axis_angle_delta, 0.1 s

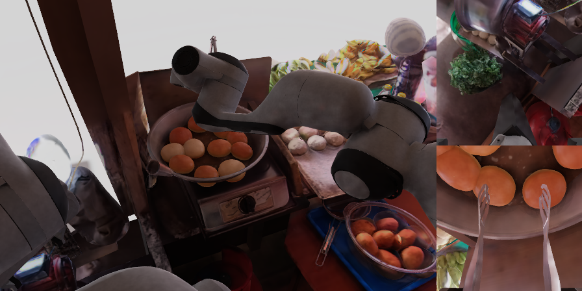R 704 107 343, 62 -33 -71, 47 88 0, 57. L 154 512 408, 0 -1 -100, 75 -66 0, 78. Camera -242 279 983, 72 -15 -67, -20 -98 0

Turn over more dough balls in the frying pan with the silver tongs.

right position: -2.4 -1.6 0.1; rotation: 0.41 0.66 -0.63 14.9; gripper: 5.7
left position: 0.0 0.0 0.0
